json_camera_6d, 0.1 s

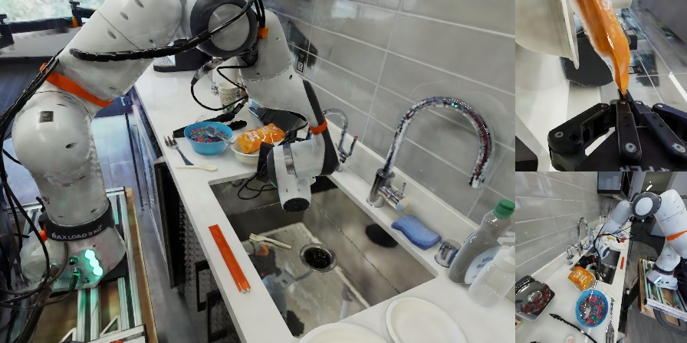R 103 -125 1096, 1 -62 78, 12 -78 -62, 2. Camera 609, 7 -83 -55
{"arm": {"position": [0.103, -0.125, 1.096], "rotation": [-0.993, -0.099, -0.071, 0.121, -0.778, -0.617], "gripper": 0.002}}

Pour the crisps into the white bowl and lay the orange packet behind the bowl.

{"arm": {"position": [0.108, -0.163, 1.045], "rotation": [-0.975, 0.043, 0.220, -0.180, -0.734, -0.655], "gripper": 0.001}}
